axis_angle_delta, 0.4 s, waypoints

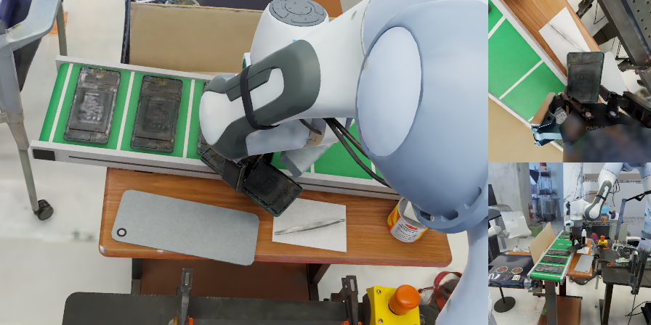R 520 13 77, -3 0 -100, -72 70 2, 75. Camera 1 200 893, 54 -18 -82, -9 -98 15

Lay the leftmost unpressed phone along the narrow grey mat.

position: -5.3 10.2 -2.5; rotation: 0.02 -0.06 1.00 30.4; gripper: 6.2
